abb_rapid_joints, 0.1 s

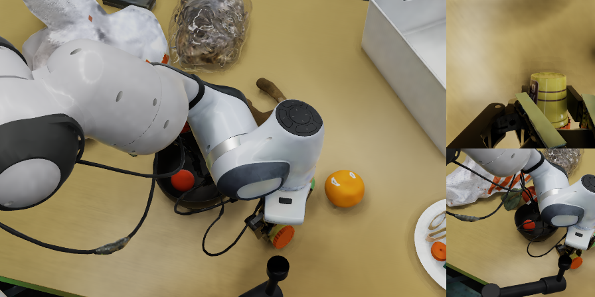R joints -26 12 -19 -131 10 142 71, 370 -369 36, 1 4 -100, 82 -57 -2, 40. Camera -236 -450 1124, 56 17 -81, 28 -96 0
MoveAbsJ [-26.0,11.9,-19.5,-131.0,9.9,141.9,70.9], vmax, fine, tool0;
g_MoveTo 39.6;

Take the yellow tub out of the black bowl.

MoveAbsJ [-26.6,13.4,-19.0,-131.8,11.3,145.5,68.5], vmax, fine, tool0;
g_MoveTo 0.0;
